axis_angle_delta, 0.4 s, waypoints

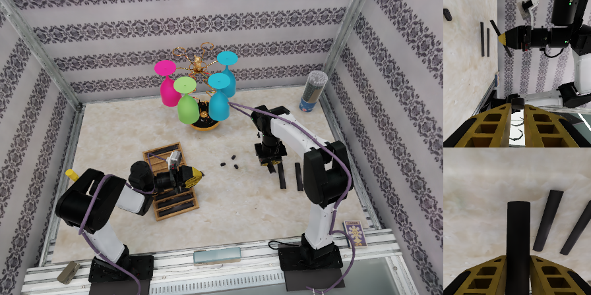R 321 -209 90, -6 -10 -99, 7 -99 9, 19. L 254 47 149, 13 -99 -3, 6 -2 100, 10. Camera -127 -14 933, 53 -2 -85, -5 -100 0

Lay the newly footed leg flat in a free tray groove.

right position: -1.0 3.4 3.5; rotation: -0.23 -0.40 -0.89 50.9; gripper: 0.0
left position: 0.2 -11.0 -2.3; rotation: -0.10 -0.24 -0.97 8.6; gripper: 0.5
